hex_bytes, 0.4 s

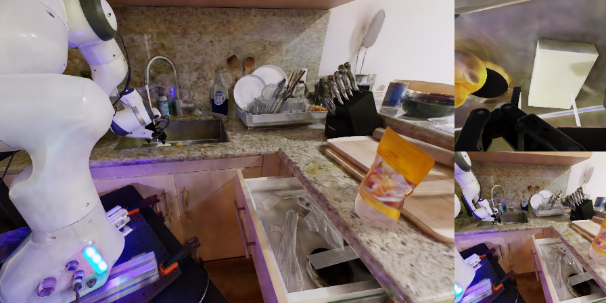R -410 449 980, 8 90 42, -98 0 19, 88. Camera 513, 0 46 89, 100 1 0

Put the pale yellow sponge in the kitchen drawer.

8058017FD800800800001
